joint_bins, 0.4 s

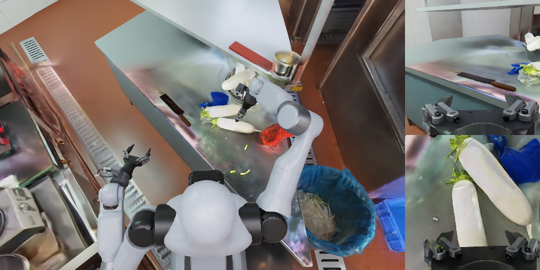R joints -117 -71 51 69 92 -26 -50, 626 -200 125, 16 20 -97, 88 -46 5, 89. L joints 101 -62 -72 -136 -40 35 21, 413 320 183, 92 -26 -30, -28 -96 0, 90. Camera -135 -1 1221, 50 1 -86, -2 -100 -3

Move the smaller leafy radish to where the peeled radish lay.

122 123 125 119 113 144 107 255 128 128 128 128 128 128 128 255
